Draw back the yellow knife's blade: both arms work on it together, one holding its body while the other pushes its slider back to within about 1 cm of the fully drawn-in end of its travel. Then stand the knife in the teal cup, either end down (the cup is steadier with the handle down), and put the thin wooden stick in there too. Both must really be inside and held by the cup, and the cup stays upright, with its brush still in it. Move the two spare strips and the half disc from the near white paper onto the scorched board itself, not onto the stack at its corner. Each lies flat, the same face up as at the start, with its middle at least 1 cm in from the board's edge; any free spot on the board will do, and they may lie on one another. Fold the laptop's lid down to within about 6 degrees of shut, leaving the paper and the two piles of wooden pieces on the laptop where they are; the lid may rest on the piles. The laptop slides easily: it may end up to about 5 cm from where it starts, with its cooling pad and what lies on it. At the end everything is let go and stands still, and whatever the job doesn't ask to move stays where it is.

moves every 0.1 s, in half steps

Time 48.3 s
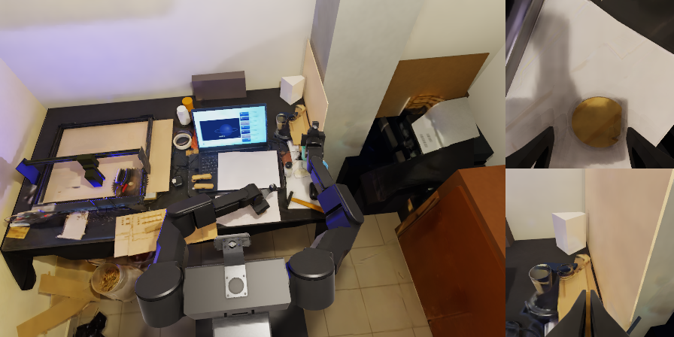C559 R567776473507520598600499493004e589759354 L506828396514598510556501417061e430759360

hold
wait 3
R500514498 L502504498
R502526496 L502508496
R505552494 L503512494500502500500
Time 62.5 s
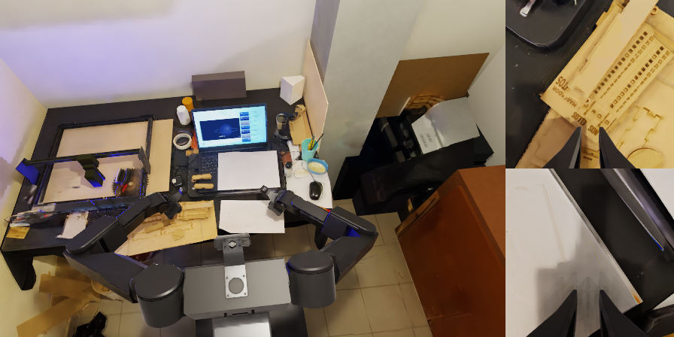C559 R522827397476593528559491580018e598762343 L415819389525594523566501425015e362737322

R517464550515476491488 L500506578509488493492
R513462550515482493495 L501506568507490495500e523526528
R515460552515482493500 L501504570507488495496e525526529
R513462550517474494500 L501510574509486493500
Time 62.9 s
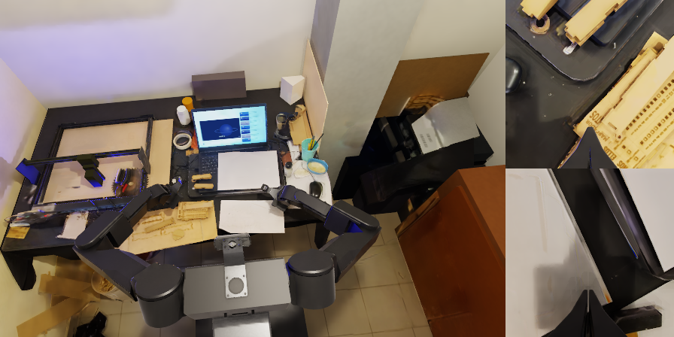C559 R525823401477593529544483588001e600757346 L416817403529591531571501429000e366740327

R513464548515480493500 L498522556505490494500
R525468557515480491500 L500524556505490494500
R528472563517470492500 L497522566507488495500
R538476578517472490500 L498534558504490496500
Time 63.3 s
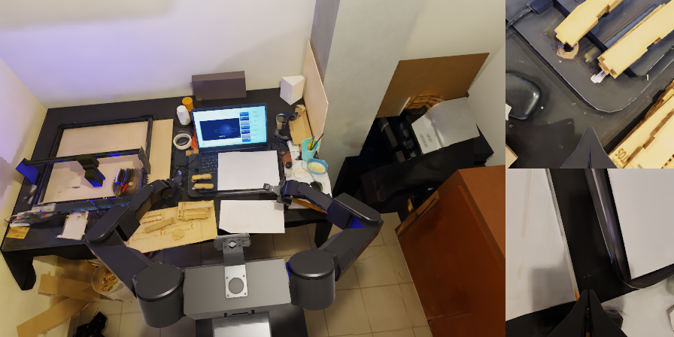C559 R529821407475592532523474594001e600751349 L416821414532587537576500435000e372744333

R546478583517474488500 L500542542
R544482581517472488500 L495546528502496502500
R538482578517470490500 L494548521
R533484576517470490500e481474528 L497540510
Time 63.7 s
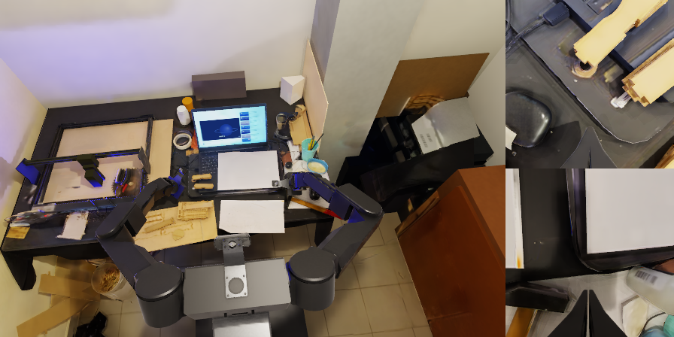C559 R540821420476590536495462592001e599744354 L416826421533585541578500437000e377747338

R523486571515470489500e477478530 L498538504
R499502554515472493500 L500530496
R486510545515474493500 L501524494
R482508524508482497500 L505518492
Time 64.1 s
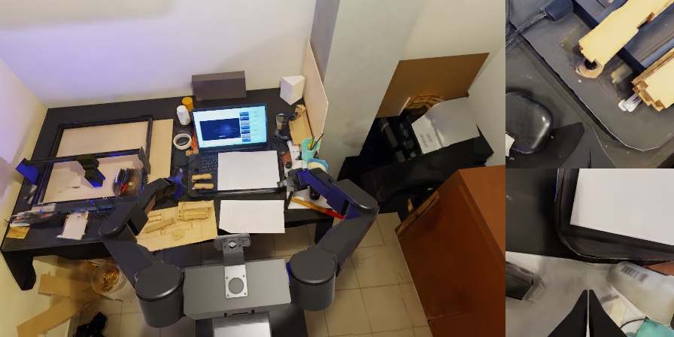C559 R544826427476589538475457587001e596743358 L416829422532585541578500438000e379748340

R482504520504490498500 L505518494
R484496524506492501500 L505518494
R482498524506494501500 L505514494
R480496522506494501500 L500506496
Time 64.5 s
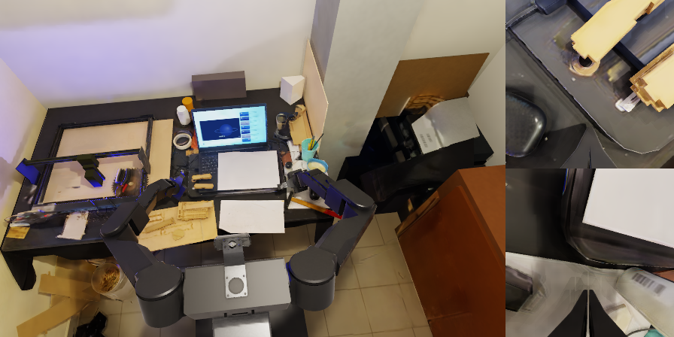C559 R545830428476589538471456585001e594744359 L416831421532586540578501437000e380749340

R478494520506496503500
R480496518
R480498516504496502500
R481502514
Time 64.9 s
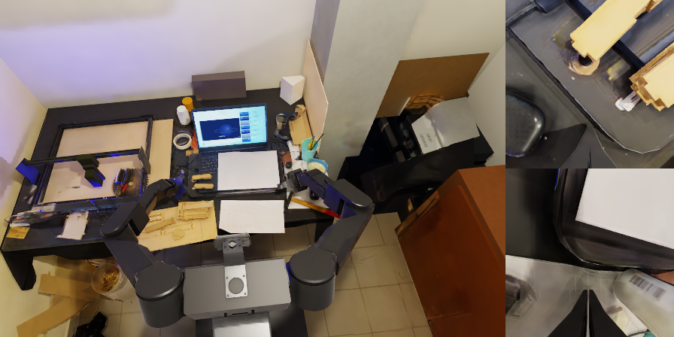C559 R544831429476589539470455584001e592744360 L416831421531586540578501437000e380749340

R479502510
R479496510
R481490510
R481488510
